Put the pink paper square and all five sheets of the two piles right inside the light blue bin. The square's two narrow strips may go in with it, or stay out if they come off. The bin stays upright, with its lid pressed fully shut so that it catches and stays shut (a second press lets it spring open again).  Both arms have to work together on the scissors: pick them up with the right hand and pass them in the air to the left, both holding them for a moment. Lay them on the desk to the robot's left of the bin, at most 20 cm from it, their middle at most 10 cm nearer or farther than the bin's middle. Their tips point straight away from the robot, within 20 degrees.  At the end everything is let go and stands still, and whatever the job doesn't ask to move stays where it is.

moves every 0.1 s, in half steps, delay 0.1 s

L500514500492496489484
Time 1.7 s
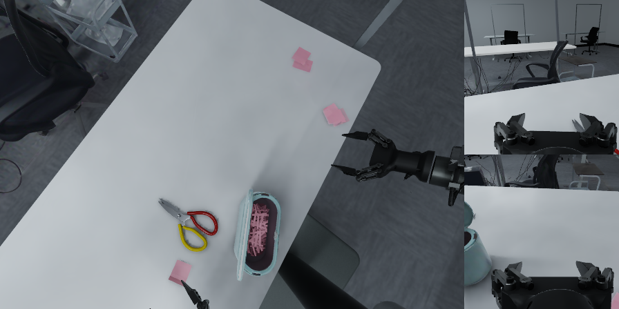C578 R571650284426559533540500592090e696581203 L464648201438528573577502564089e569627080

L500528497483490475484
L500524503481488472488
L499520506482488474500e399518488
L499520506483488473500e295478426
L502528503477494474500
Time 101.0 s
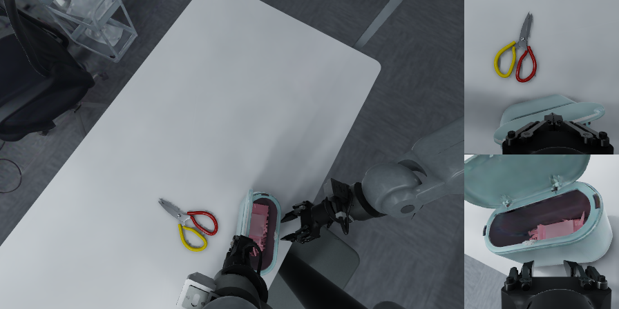C578 R538673230449579466512546588051e641561296 L507642232503596527534474590000e459578133

L563512495
L562520491
L560530488
L557536487
L536524489
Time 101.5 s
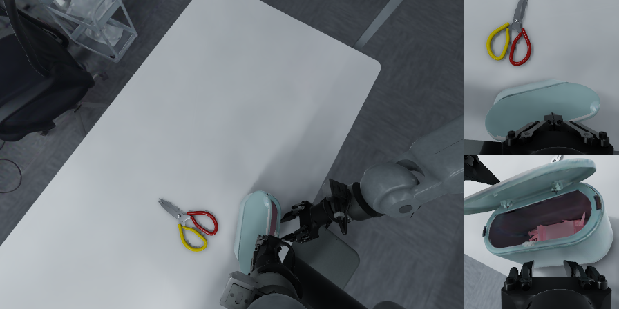C578 R537673230449579466512546588051e640561297 L520645232502596528534473590000e460583140

L528526491
L524530496
L529534492
L520520493
L514518495
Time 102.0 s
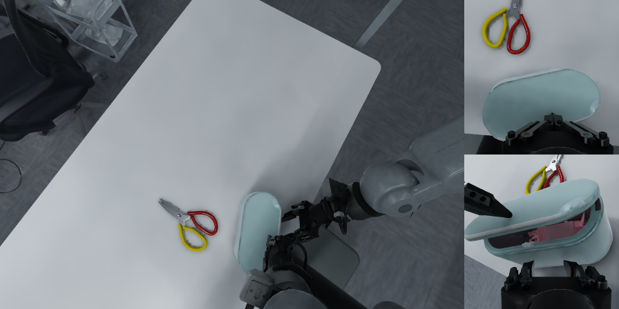C578 R537673230449579466512546588051e640561297 L526652231502596527534473590000e462586143

L511518495
L511520495e500498500
L509518496e498496501
L508516497
L507514495
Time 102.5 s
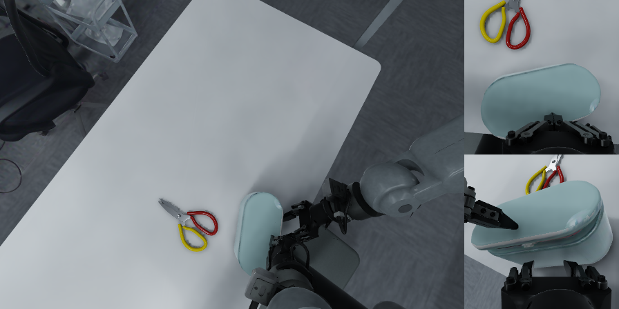C578 R537673230449579466512546588051e640561297 L528655230503596528535473590000e462587144

L507516495
L507514495
L505508497
L505504497
L503504498
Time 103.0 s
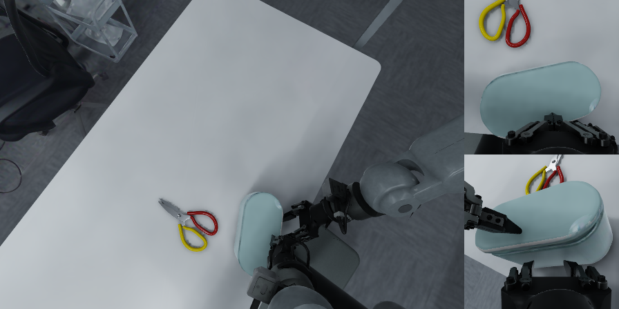C578 R537673230449579466512546588051e640561297 L529657230502596528535473590000e462588145

L502504496
L502504496
L502504496
L500502497
L502502499
hold
L500506497
L499512498
L499512498
L499514498
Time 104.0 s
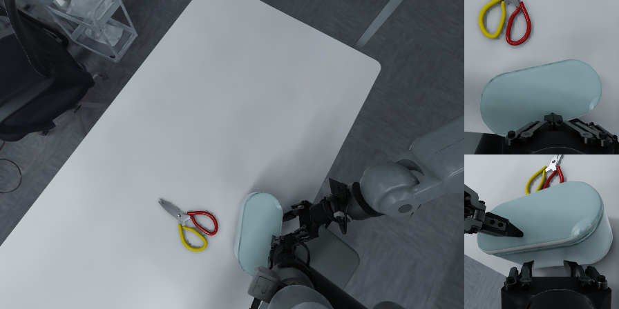C578 R537673230449579466512546588051e640561297 L530659230503596527535473590000e463588145

L497514500
L497514500
L497510500
L497510500
L496510501
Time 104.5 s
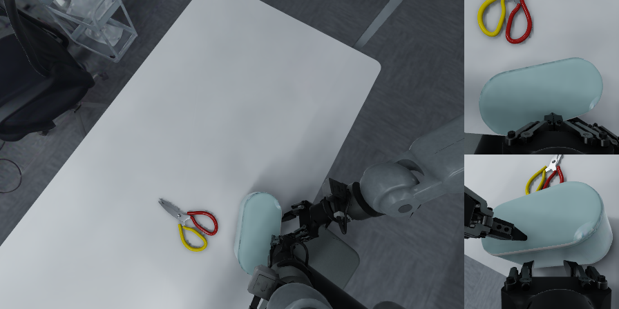C578 R537673230449579466512546588051e640561297 L530661230503596527535473590000e463590144

L496510501
L500500500
hold
L500500500
L499498498
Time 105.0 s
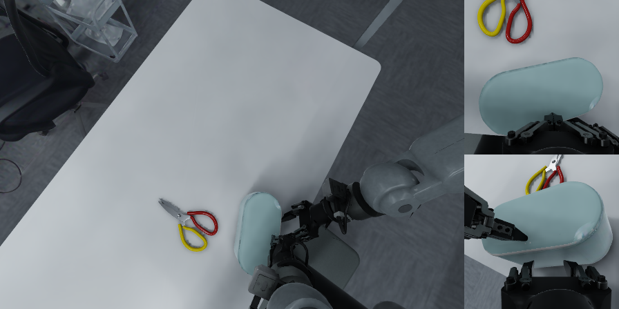C578 R537673230449579466512546588051e640561297 L530662230503596527535473590000e463590144

L497496500
L497496500
L497466500
L497436500
L497446510
L498476511
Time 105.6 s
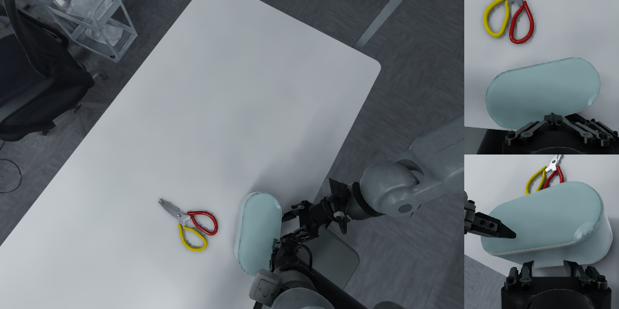C578 R537673230449579466512546588051e640561297 L530657228503597525535475591000e462587145

L499494506
L498494504
L498494504
L498496504
L498498504
hold
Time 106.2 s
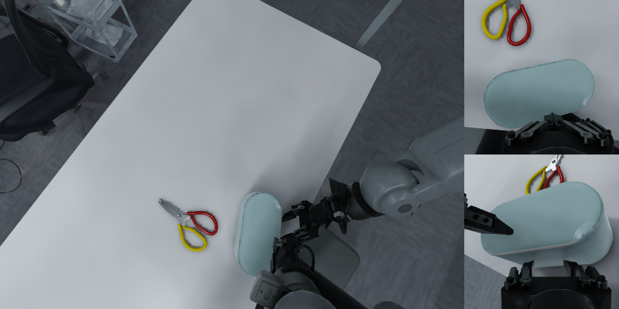C578 R537673230449579466512546588051e641560296 L530654229503596527535474590000e462586145

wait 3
R504472499502504499500 L486498488501502504500
R508442501504506495500 L473498475502502510500
R506420498505508497500 L469500463502504513500
R498440501504506499500 L484502470500504507500
R483444500503508498500 L476500466500504510500e488466476
R471438503505510494500 L463500458501504516500e487456470
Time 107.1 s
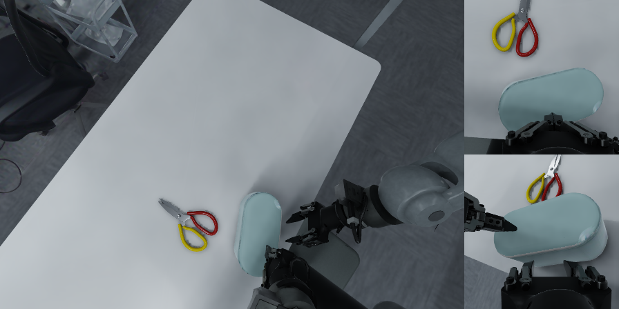C578 R539662231451582471520543588051e646558294 L524653224496596529538475589000e460583139

R472446498508504497500 L469500463500502514500
R454472498506502498505 L471500459500504514500
R438494499505506497505 L458498451503504518500
R425500504508504494500 L448502446502504520500e492448450
R427504497507502493500 L445504453500506522500e493444459
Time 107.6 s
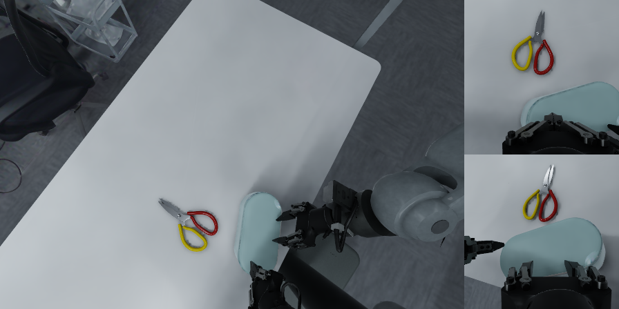C578 R528654232453586479529538588055e632553298 L513652215482593532543478587000e458575130

R426502498505504494500 L435504467502506523540
R427502497505504494500 L434508475502506520540
R426502498507504495500 L431510485502504520540
R424502499507506495500 L431512492500502522523e500468483
R426510498505506494500 L430512498501504519510e499466491
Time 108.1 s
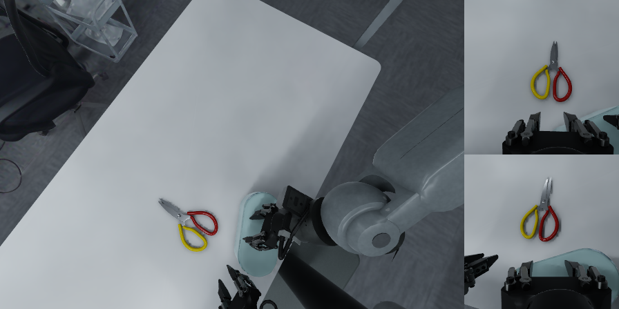C578 R511655233457589485536532587055e605549300 L496653209465587536551485585042e458567120

R426514498505506494500 L426512498502504520500
R431526499505506494500 L423512495500502522500
R434534500505506494500e423538483 L428514494499502520500
R441544500507506493500e429552482 L426512498502504520500
R444548497504508492500 L424514497502504520500
